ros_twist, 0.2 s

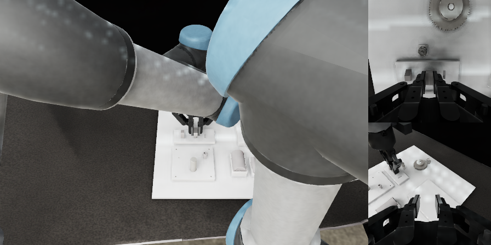R 448 -302 176, 55 48 -68, 66 -75 0, 26. L 509 -70 41, -2 -1 -100, -7 -100 1, 12. Camera -117 6 717, 69 -5 -72, -7 -100 0

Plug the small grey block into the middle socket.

right_twist: {linear: {x: 0.000, y: 0.000, z: 0.000}, angular: {x: 0.00, y: 0.00, z: 0.00}}
right_gripper: {position: 0.026}
left_twist: {linear: {x: -0.001, y: 0.001, z: -0.011}, angular: {x: 0.01, y: -0.06, z: 0.00}}
left_gripper: {position: 0.000}
